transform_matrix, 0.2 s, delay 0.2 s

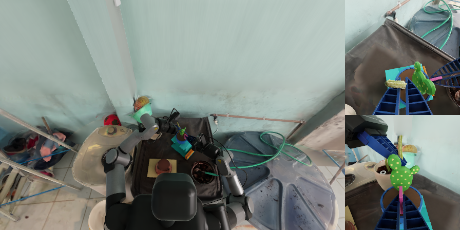R 487 -123 223, 65 74 -16, 76 -66 2, 4. L 536 -62 262, 39 -66 -65, -80 -59 12, 8. Camera -51 -15 1063, 67 0 -75, 2 -100 1
right matrix: 0.088 0.755 0.650 0.487 0.138 -0.655 0.743 -0.123 0.987 0.024 -0.162 0.223; gripper: 0.004
left matrix: 0.462 -0.798 0.388 0.536 -0.470 -0.591 -0.656 -0.062 0.752 0.121 -0.648 0.262; gripper: 0.008

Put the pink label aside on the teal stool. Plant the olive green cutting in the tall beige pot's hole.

right matrix: 0.102 0.756 0.646 0.487 0.154 -0.654 0.741 -0.121 0.983 0.024 -0.183 0.244; gripper: 0.000
left matrix: 0.458 -0.797 0.395 0.538 -0.470 -0.594 -0.653 -0.061 0.755 0.114 -0.646 0.275; gripper: 0.000
